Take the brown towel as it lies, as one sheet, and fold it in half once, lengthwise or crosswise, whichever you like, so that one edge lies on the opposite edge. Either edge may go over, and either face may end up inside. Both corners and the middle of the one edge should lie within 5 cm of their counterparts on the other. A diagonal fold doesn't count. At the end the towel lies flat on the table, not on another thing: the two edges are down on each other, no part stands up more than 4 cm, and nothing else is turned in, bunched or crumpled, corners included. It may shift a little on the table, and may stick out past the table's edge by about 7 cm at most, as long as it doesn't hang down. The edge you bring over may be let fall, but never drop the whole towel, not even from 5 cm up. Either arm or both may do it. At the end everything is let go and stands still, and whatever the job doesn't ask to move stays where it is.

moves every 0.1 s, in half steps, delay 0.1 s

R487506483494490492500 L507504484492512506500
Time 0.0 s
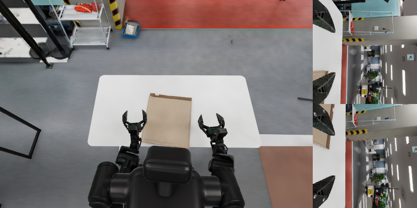C563 R576764372490509599599504510095e570746222 L458768381493503600600499507095e438750232

R476512465487480487500 L512508465485526515500
R475512459485476483494e588462466 L507508457485530519494e394468477
R475512459485476483494e598456472 L507508457485528519494e391464485
R467516458485474483492 L515510459483530519492
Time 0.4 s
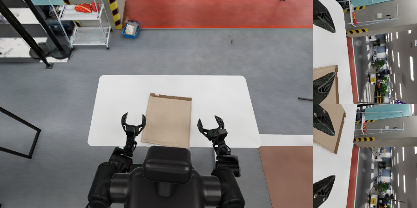C563 R572766366478519596597497523093e579742218 L460770374509513599599509490093e427747229

R465516458485474485494 L515510459483530517494
R471516460485476483494 L510510461485530517493
R474514462485476483500 L510512461485530517495
R474516464487476483494 L508512461485530519494
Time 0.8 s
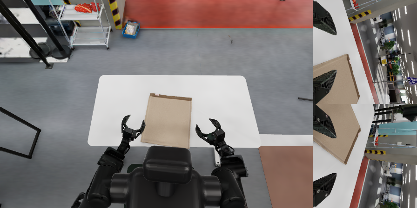C563 R565770357464533587591490541085e591735215 L464773366529527592592518466085e412740227

R476516463487476483495 L510512463485530519495
R474518464485476485494 L510514465483528519494
R474516466485476483495 L510514465483528517495
R474518466487476483494 L510512465485530517494
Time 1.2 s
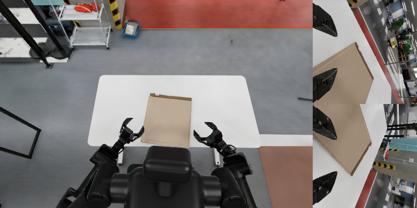C563 R559774350454547576580486558079e601730216 L466777358543543579579524444079e400732231

R470518466487476483495 L508514467485530519495
R470522464485476485494 L510514469485530519494
R468518468485474485495 L512512471487530517495
R472522470487474483494e547476545 L512516471485530517494
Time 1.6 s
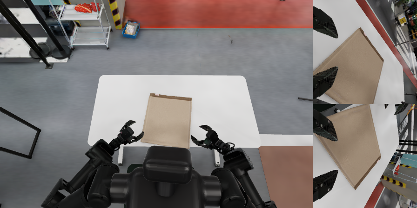C563 R554779342448560561567484572073e610725221 L468781350553558562561525425073e390725238

R470520470487474485500 L512518471485530517495
R470522468485476485494 L512514475487530517494
R470520472487476483500 L512518473485530519495
R468522472487474483494 L510520475485530519494
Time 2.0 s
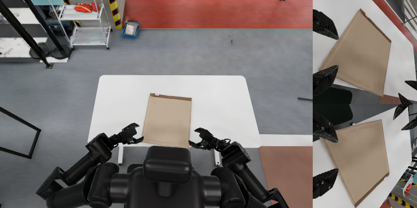C563 R548784335447572544552486585067e618721232 L471785342556571542540521411067e385721249

R468524472487474485495 L511518477487530517495
R470524474487474485494 L509522477487530517494
R472524474487474485495 L511522477485530519495
R475524480487478485494 L509520481487526517494
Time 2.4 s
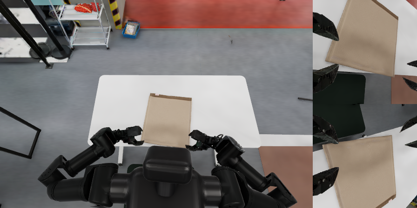C563 R542789329449582526533491594061e622720245 L473791335553582520516513402061e384720261

R479522483489482487500 L513514489491522513500
R481514489493484490500 L507516490491518511500
R490508495496492496500 L506508498494510504500
R492508495496494496500 L504506500496508504500
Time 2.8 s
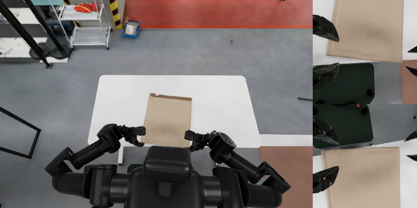C563 R539793325453587514521495598056e622721256 L475794332548588506500506400057e386722270

R492510493496492494500 L504508494496510506500
R490510495496492494500 L506508494496510506500
R492510495496492496500 L504508496496508504500
R492510495496492496500 L504508496496508504500
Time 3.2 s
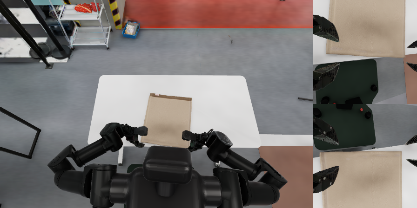C563 R537795323456589509516498599056e620723261 L476796330545590500493503400056e388723274

R494510494496494494500 L504508496494508506500
R494506496498496496500 L504504498496506504500
R496502498
hold
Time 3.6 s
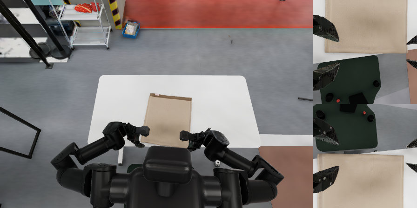C563 R536797322458591505512500599056e619724264 L476797329542591495489499401056e390723277

hold
hold
hold
hold
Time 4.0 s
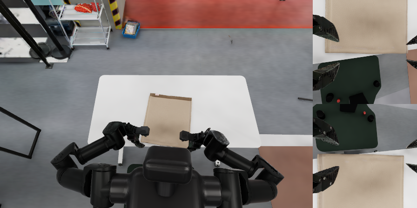C563 R536797322458591505512500599056e619724264 L476797329542591495489500401056e390723277

hold
R510516499 L504516502
R518532497 L506530504
R522540495 L504536502500502500500
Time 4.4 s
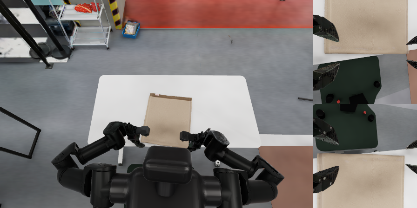C563 R536799322458590505511500599056e619724263 L477799330542591495488500401056e390724277

R518540495500502498500 L502536502
R512532497 L502532498
R504526496 L502528496
R500512498498500500478 L500514496500500498478
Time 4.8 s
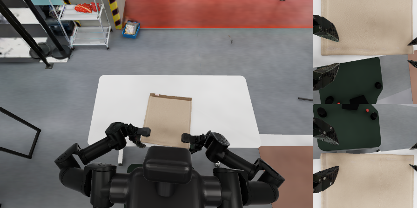C563 R539806322459591506512499599056e620723261 L477805330542591495487500401056e392726277

R502502496498500500478 L498502498498500500478
R503500492498502500465 L494498498498500500465
R503502486496500500474 L494498494498500500475
R501504482494500500467 L494500492498500500468
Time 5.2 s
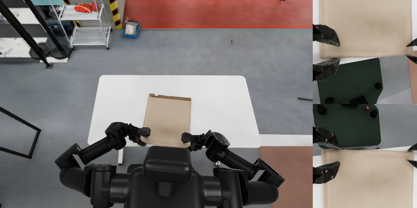C563 R539805323459591507512498599030e620724261 L477805331542591495487501401029e392726277

R503504488496500500475 L496500496500498500476
R505506490498502500481 L496502496500498500484
R508508495498502498490 L496504496498498502492
R510486497498502498492 L494482498498500502492
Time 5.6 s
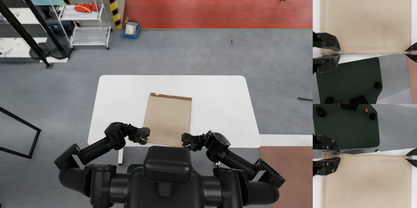C563 R539804322457590506512499599009e620723260 L477804331542590495487501401009e391726277

R510464497498502498492 L494458498498500500492
R506434508500500498492 L497430512
R505414520 L495416522
R506410534506500500492 L498412536506498502492
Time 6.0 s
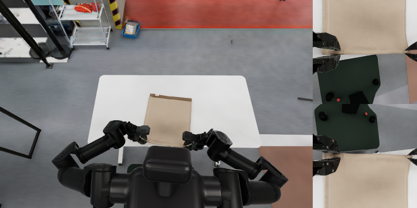C563 R540795321458591504512501599009e622721262 L477795330542590492486498401009e390724278

R507414540508500499492 L499414542508498501492
R509418546510502497492 L501416550512500499492
R509420554514502497492 L504420556516498497492
R512426561518500499492 L504426562518498499492
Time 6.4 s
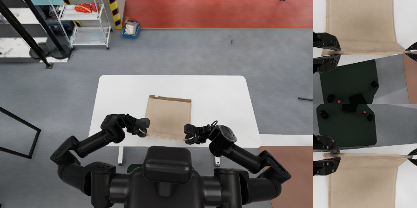C563 R540778329459591508512496599009e623717268 L478778338543590498486504401009e390720284

R512430565518500497492 L504430566518500499492
R509458540510502497492 L501458544512498499492
R503484516 L495486518
L496500504
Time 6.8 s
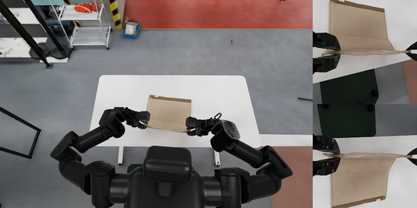C563 R542768338460590517512487598009e623715273 L479767347544590506487513402009e391718288

L496498504
L496498504
L496500504
L496500504
L496500504
L496500502
L496500502
L496500502
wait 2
R506478538506500500492 L502476538506500500492
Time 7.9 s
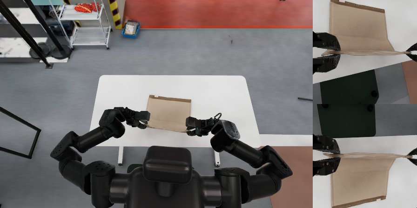C563 R542768338460590517512487598009e623715273 L479767347544590506487513402009e392718289

R511454575512500499492 L507452576512500499492
R511454585512500497492 L509454586510500499492
R511468575508500497492 L507468576506500500492
R510476569506500500492 L506474570506498500492
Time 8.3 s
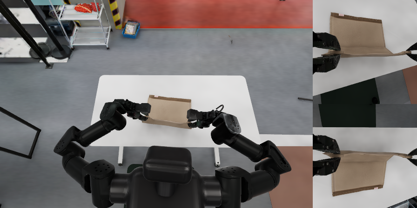C563 R543760351460589522512481597009e622713279 L480760360544589511487519403009e395717295

R510482569 L506482570
R511490573504502500492 L507488572504500500492
R511494571504500498492 L507492572
R510502569504500498492 L506502570502500500492
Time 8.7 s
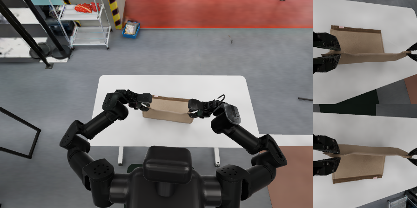C563 R545757365460588525512478597009e619712286 L482756374545588514487522403009e401716303

R511510571 L507510572504498500492
R510516569502500500492 L506514570
R510524567504500500492 L506522566504500500492
R510532565 L506530566
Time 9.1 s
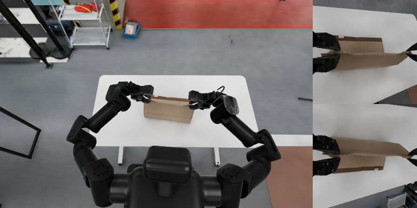C563 R547758380461588528512475596009e614713292 L484758389545588517487525404009e408715309

R510538559502500498492 L506538560502498500492
R510546556504500498492 L506546556504498500492
R509550554508500497492 L506546556506500500492
R509550552508500497492 L505546552506500500492
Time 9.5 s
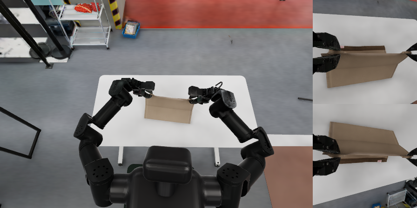C563 R549765393461587531512471595009e609715297 L486765402546587521488529405009e415716313

R509556544508500497492 L505552546508500499492
R509560542508500497492 L505558542510500499492
R506560534506500498492 L502558534508498499492
R505542518 L501542518
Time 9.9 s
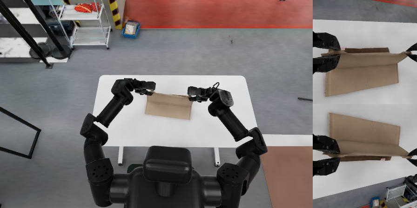C563 R550775403462585538511464593009e605718298 L487775412546584527488536408009e420717315

R503538510504500500492 L501536512502500500492
R503536514508500497492 L501534514506500500492
R503538508504500498492 L501536508504500500492
R502538502502500498492 L500538502502500500492
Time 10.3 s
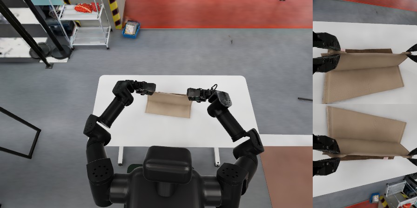C563 R551780407463582543512459590009e603720299 L488780416547582532489541410009e424718316

R502538496 L500538496
R499538490498498498492 L497538492498500502492
R501538490 L497538492
R501540490498498498492 L499538490498502502492
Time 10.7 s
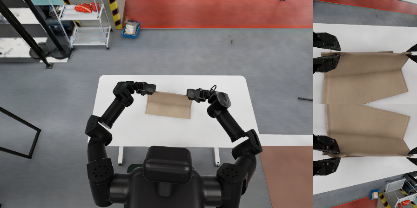C563 R551782410463581546512455589009e602721299 L488783419548581535490544411009e425719316

R501542488 L499538490
R501542488 L497536490
R501532488 L497530490
R501522488 L497520490
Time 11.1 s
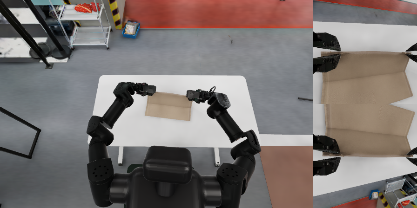C563 R551786410463581546512455589009e601722299 L488786419548581535489545411009e427720316

R501518488 L497516490
R501518490 L497516490
R501518490 L497514490
R501518490 L497514490
R499516490 L497514492
R499516490 L497514492
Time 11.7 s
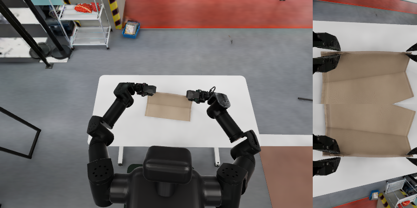C563 R551787410463581546512455589009e601722299 L488787419548581534489544411009e427720316

R501516490 L497512492
R501514490 L497510492
R501514490 L497510492
R501512492 L498510494
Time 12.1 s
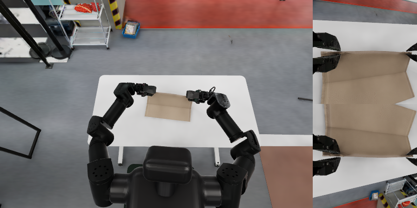C563 R551787410463581545511455589009e601723299 L488787419547581534489544411009e427720316

R501512492 L498508494
R501512492 L498508494
R501512492 L498508494
R501512492 L498508494
R501512492 L498508494
R501512492 L498508494
R501512492 L498508494
R501512492 L498506496
R502510494 L498506496
R502508494 L498506496
R502508494 L498506496
R502508494 L498506496
R502508496 L498504498
R502508496 L498504498
R502508496 L498504498
R502508496 L498504498
R502506496 L498504498
R502506496 L498504498
R502506496 L498504498
R502506496
R502506496
R502506496
R502506496
R502504496500500500522 L498500498500500500522
R502500496500500500522 L498496498500500500522
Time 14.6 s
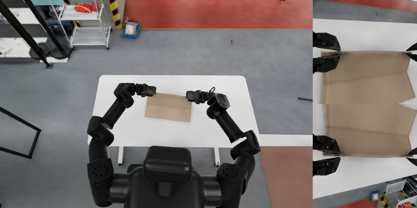C563 R551788409463581545511456589010e601723299 L488788418547582533488543411010e426720316

R503476492500500500538 L496472496502500500538
R495446490502498502527 L506442494504502496528
R508424475504498502527 L487420481504502496527
R521414459504498502517 L470410468504502496516
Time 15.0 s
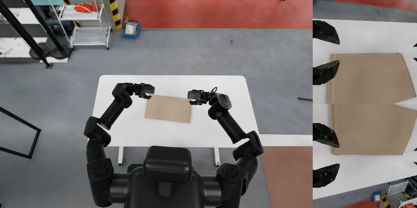C563 R554784406465583544511457590047e605721296 L484784415545583533489542410047e421720314

R529414448504498502510 L461408460504502496510
R528418442 L459414453
R512450465 L482446473504502496500
R495478492 L506474494
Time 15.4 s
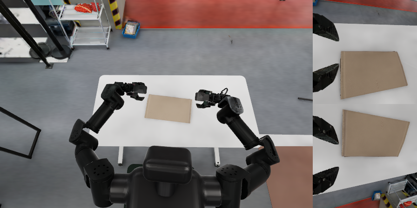C563 R562770396465582545512457589059e615716287 L473770407545583533489542410060e408718307

R486492499 L518488499
R486490501 L514486501
R486490501 L514484503
R492492503 L514484503
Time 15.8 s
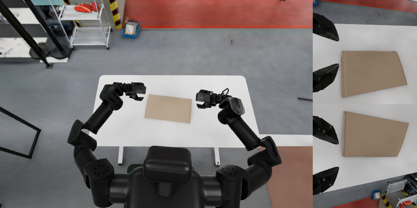C563 R562769395465582545511456589060e616716286 L473769407546582533489543410060e407718306

R494494502 L510488503
R496496502 L508490501
R498496500 L504494502
L502496502
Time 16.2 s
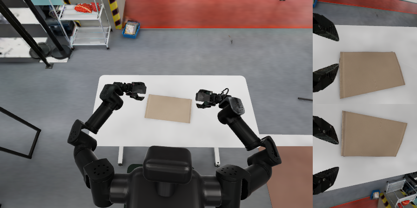C563 R561768395464582545511456589060e616716286 L474768407547582534489543411060e407718306

hold
hold
hold
hold
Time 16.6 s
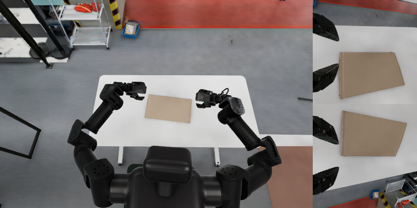C563 R561768395464582545511456589060e616716286 L474768407547581534489544411060e407718307

hold
hold
hold
hold
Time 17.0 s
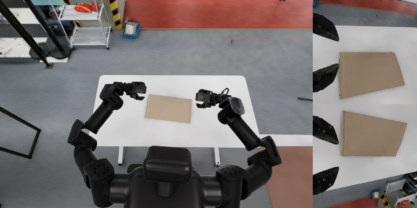C563 R561768395464582545511456589060e616716286 L474768407547581534489544411060e407718307

hold
hold
hold
hold
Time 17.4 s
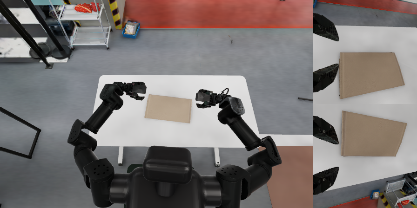C563 R561768395464582545511456589060e616716286 L474768407547581534489544411060e407718307

done
